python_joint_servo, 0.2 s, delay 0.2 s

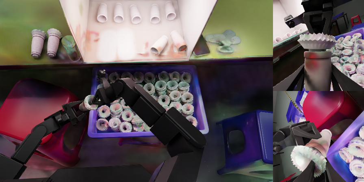R joints -40 28 53 -85 -91 -2 67, 429 -38 -35, -10 75 -66, 47 -55 -69, 17. L joints 14 -18 -32 78 -10 -26 31, 425 6 -66, 45 -89 11, -79 -45 -42, 46. Camera 107 -176 750, 42 -5 -91, -5 -100 3
right.servo_j([-0.702, 0.496, 0.932, -1.479, -1.591, -0.031, 1.163])
right.gripper.move(0.017)
left.servo_j([0.241, -0.310, -0.563, 1.357, -0.181, -0.457, 0.542])
left.gripper.move(0.046)

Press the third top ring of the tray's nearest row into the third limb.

right.servo_j([-0.660, 0.491, 0.900, -1.513, -1.637, -0.186, 1.109])
right.gripper.move(0.000)
left.servo_j([0.253, -0.313, -0.568, 1.349, -0.183, -0.460, 0.559])
left.gripper.move(0.001)
